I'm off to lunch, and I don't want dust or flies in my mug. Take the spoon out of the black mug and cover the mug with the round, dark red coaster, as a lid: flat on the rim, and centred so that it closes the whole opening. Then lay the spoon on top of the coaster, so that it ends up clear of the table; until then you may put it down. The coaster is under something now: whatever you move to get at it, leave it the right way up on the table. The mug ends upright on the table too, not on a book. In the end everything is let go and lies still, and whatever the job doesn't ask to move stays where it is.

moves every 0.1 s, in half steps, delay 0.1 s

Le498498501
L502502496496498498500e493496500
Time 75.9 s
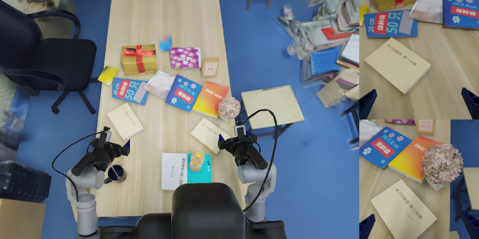C566 R557760348484557580598500520103e571755243 L427760344522558579596501472103e415747232

L503504491492496496500e487492499
L506506487490496492500e480488499
L508508483486494490500e476484499
L506512477482490491500e470480498
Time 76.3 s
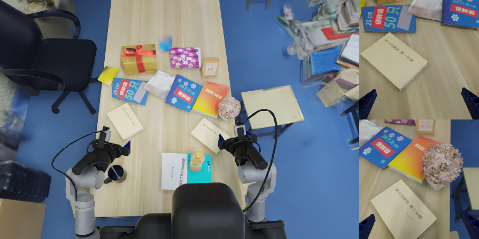C566 R557760348484557580598500520103e571755243 L428761342523561576597494476103e412745232

L506514472481488489500e467474498
L505516468478486488500e465472497
L502520463475484490500e464468500
L500520460475482490500e462464501
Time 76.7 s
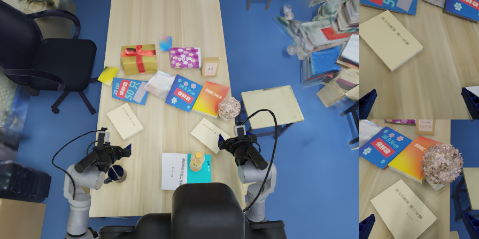C566 R557760348484557580598500520103e571755243 L429764337521570568598483488103e405740232

L496522455473478492500e461460499
L494524451471476493500e462458501
L490524449471474495500e465456502
L484524446472472497500e468456502
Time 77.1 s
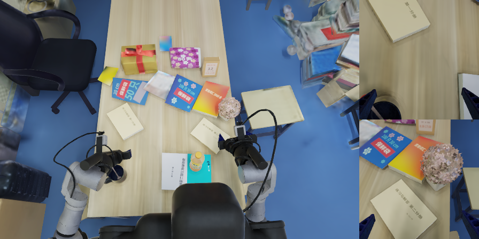C566 R557760348484557580598500520103e571755243 L428768327515581556597476509103e398731233

L481522446473472499500e469456501
L478520445474472500500e472456502
L476516446478472503500e475456502
L476514449479472504500e478458503
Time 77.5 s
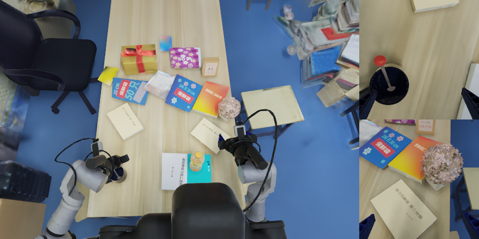C566 R557760348484557580598500520103e571755243 L424772317505590542591478535103e391722233

L475512452480472506500e482460505
L477510458483476507500e484464505
L480506463487480506500e487470502
L483504471492484506500e491476501
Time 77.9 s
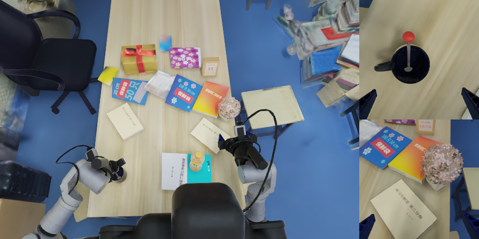C566 R557760348484557580598500520103e571755243 L419774307495595530583487554103e388715234

L486504476493488504500e493482500
L492504484495492503500e496490501
L496502493e498496501
hold
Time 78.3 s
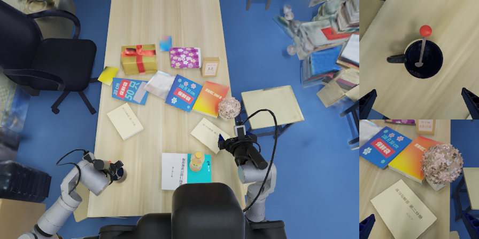C566 R557760348484557580598500520103e571755243 L416775303490596526579492561103e386711234

hold
hold
hold
L497510509505502504460
L494518516508502509460
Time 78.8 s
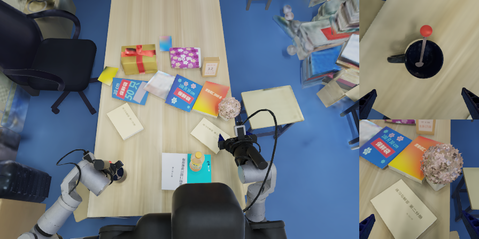C566 R557760348484557580598500520103e571755243 L416775304489596527579492561097e386712234

L495534525514504514460
L494542535520506520475e508520504
L496550534519506521487e512528504
L493548533520506523500
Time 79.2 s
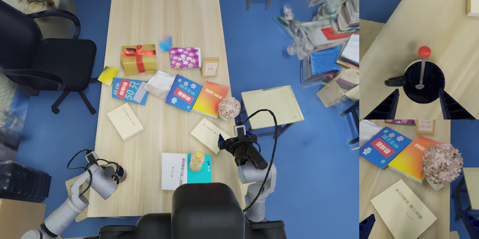C566 R557760348484557580598500520103e571755243 L413781311477589539581495558048e388715234

L494548530517506518500
L497542524509504511500
L494534521508502509500
L496524515507502507500
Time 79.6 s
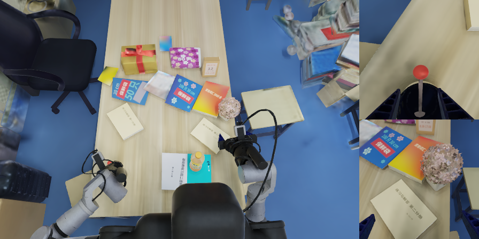C566 R557760348484557580598500520103e571755243 L411789317468581549583499555046e391722235

L497522509
L495518511
L495514511
L497512507
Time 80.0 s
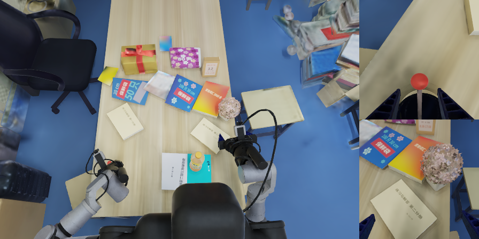C566 R557760348484557580598500520103e571755243 L409793319467579551584500555046e393725235

L497510507
L499510506
L500510507501500502500
L500510507
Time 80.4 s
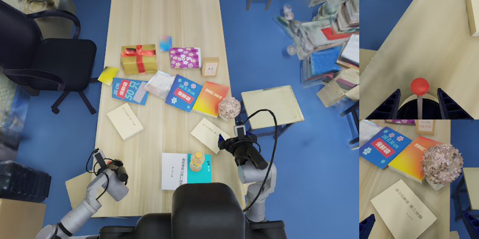C566 R557760348484557580598500520103e571755243 L409795321466579551584500555046e393726235

L501508504
hold
hold
hold
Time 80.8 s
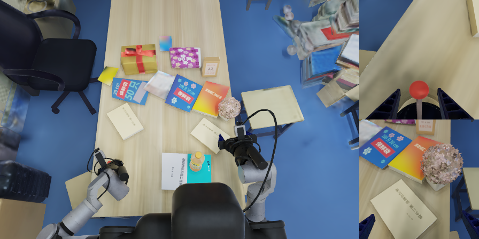C566 R557760348484557580598500520103e571755243 L408796322466579551583500555046e394727236

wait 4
L500500500500500500460
L500500500500500500460
L500500500500500500467
L500500500500500500479
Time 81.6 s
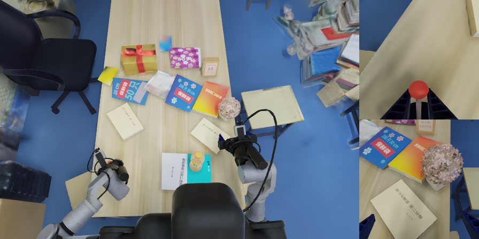C566 R557760348484557580598500520103e571755243 L409796322466579551584500555021e394727236

L500500500500500500479
L500500500500500500479
L494486506
L488472515
Re540494500 L485446522
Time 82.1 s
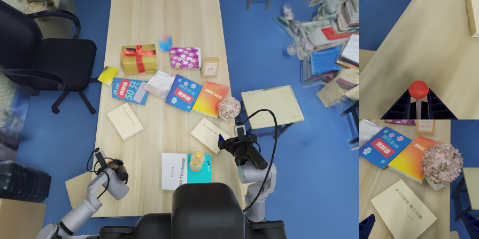C566 R557760348484557580598500520103e571755243 L408795322467579551584500555021e393726237

Re552490499 L489432519
L491430518
L497428509500504500490
Re549488501 L504426502497506499490
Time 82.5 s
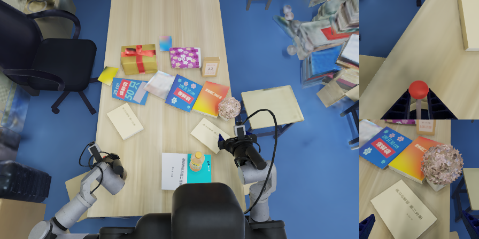C566 R557759348484557580598499520103e577754243 L406783325467580551584500555021e390720240

Re559484502 L504432502497506499490
R493498493498494497500 L524466486487514499490
R487490487496490498500 L541494468477522498490
R482478483492482496500 L550508460473526496490
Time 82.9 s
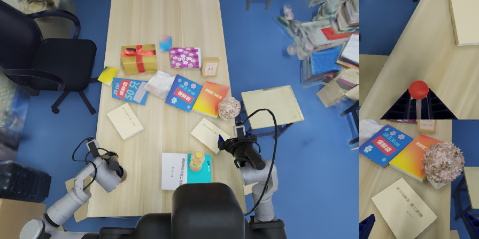C566 R556759347482559579597499522103e582752244 L410774323472584547588503547021e388713243

R478472478491478494500e555472543 L550510460475526495490
R476468478493478493500e557468546 L552512459475526495490
R476472475490480492500 L551512457473526496490e500482529
R475474473490478492500 L549512458473526496490e500480533
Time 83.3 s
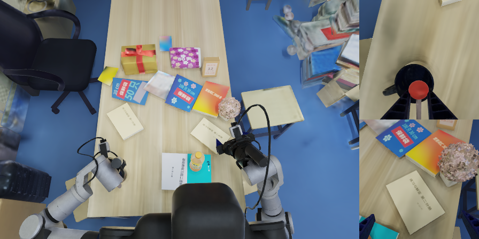C566 R551755342473565571592497538103e589749251 L421777314483593534596507528021e388712247

R476474475492478491500 L547512459474528498490
R478478474489480491500e560448547 L549514458473526496490
R475480473490480492500e565440548 L552514459473526496490
R477486469491480489500 L550522460473526496490e514498543
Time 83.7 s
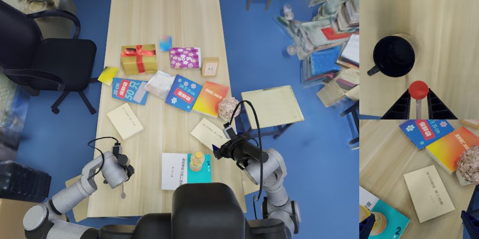C566 R544750336464571561584496554103e595742261 L432780305491598517599507507021e389711254

R473490467489480491500 L552528459473526496490e515496545
R476492471489482491500e537448538 L539542465477522498490
R482494473490486492500e544442533 L535554470481520496490
R490498478490490492500 L526550473482516498490
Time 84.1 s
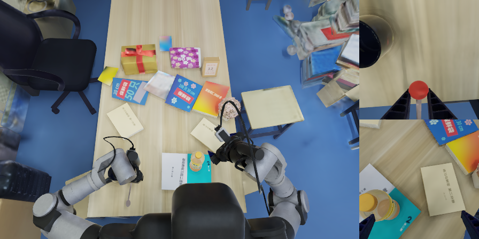C566 R537747330459576550574496568103e599735269 L442787297496600501599504488021e393713261

R488500479491490494500 L518554483487510499490e515512519
R487502477491490494500e530450523 L511566491493506500490e513512513
R486502476490490492500e535442525 L505572489493506500490
R491504475491490489500 L507568488492506498490
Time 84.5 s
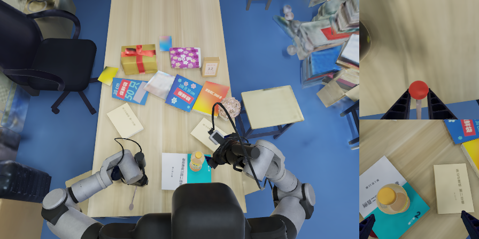C566 R532746325456580541565497576103e602728274 L445799294497600494598501480021e397718264

R490504478491492494500 L503560491493504500490
R495506482491496494500e523454513 L502550492
R497508485492498496500e532446512 L503540493
R505508489494500494500 L500530493497502499490
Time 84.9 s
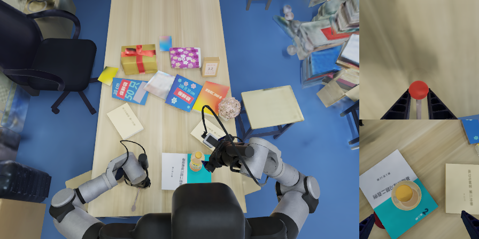C566 R528745321455582534557498582103e604722279 L447810293497600491597500478021e401724264

R504508488494500494500 L499522496
R501506487494500494500e519454511 L498518497
R501508487492500496500e525446510 L501514497
R509508492493502493500 L501512497
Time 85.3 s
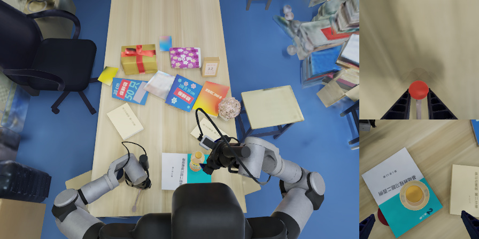C566 R525745318454584530553499585103e606716281 L447815293498599490597500477021e402725264

R509508492494504494500 L499510498
R507508493495504496500e517464503 L498510497
R509508492492502496500e518460502 L498510497
R512508492494504494500 L501510497
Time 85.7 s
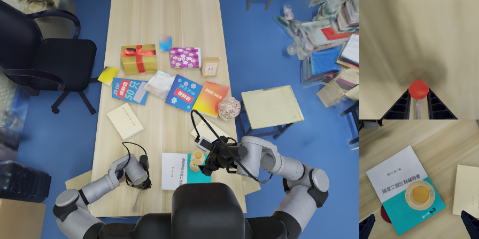C566 R523745316454585526549499587103e607711283 L447816293498599490597500477021e402726263

R512508497495506496500 L501506497
R514508500496508498500
R516508502496508498500e516478495
R517508501496510498500e516478495
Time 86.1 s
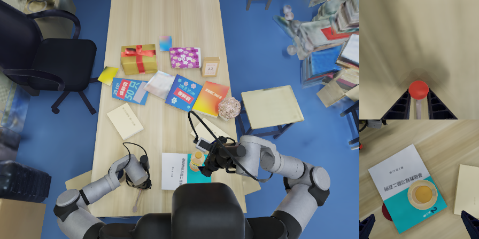C566 R522745316454585525547499588103e607709284 L447817292498599490597500477021e403727263

R519508500495510496500
R517508501495508496500
R510504501497506499500
R506502501
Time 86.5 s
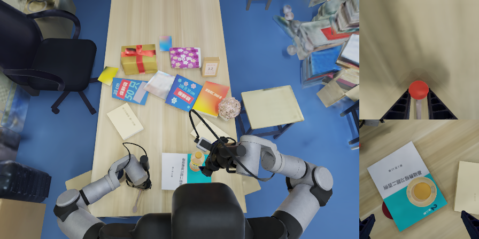C566 R524746316456586525550500587103e608708283 L447817292498599490597500477021e403727263

R504502499
hold
hold
hold
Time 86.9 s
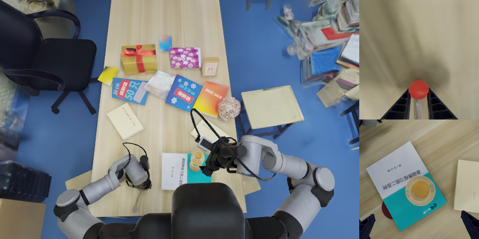C566 R524746316456586525551501586103e609707283 L447817292498599489597500477021e403727263

hold
R500500500499500498467 L500500500500500500519
R500500500499500498467 L500500500500500500519
R498498501502500499478 L500500500500500500516
R500500500500500500495
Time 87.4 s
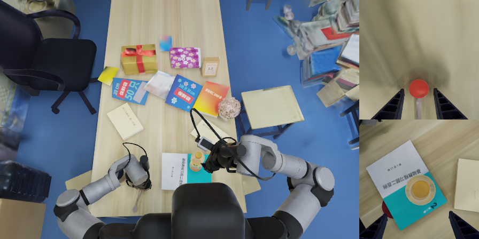C566 R525746316457587525551501586073e608707283 L447817292498599489597500477038e403727263

hold
hold
hold
R498510504 L500478500
R494520506 L500458500
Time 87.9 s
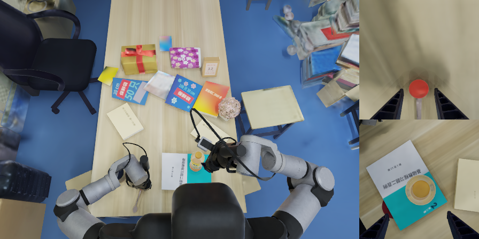C566 R524746316457587525551501586070e608707283 L447817292498599489597500477039e402726263

R491530508 L507440503508502497500
R489536509 L514432503514506496500
R491534508 L515438497514506496500
R490532507 L518448495517506496500
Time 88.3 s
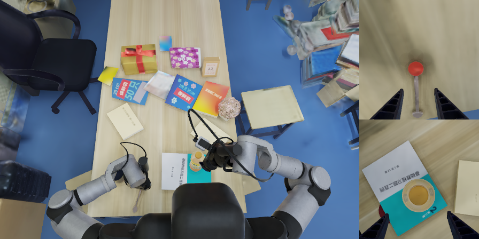C566 R523752318457587525551500586070e607710283 L448805292499600495597499475039e398721262

R491530508 L518456495518508495500
R492528506 L520464494516508495500
R493522504 L515472497514506496500
R492520503 L511480498509504496500
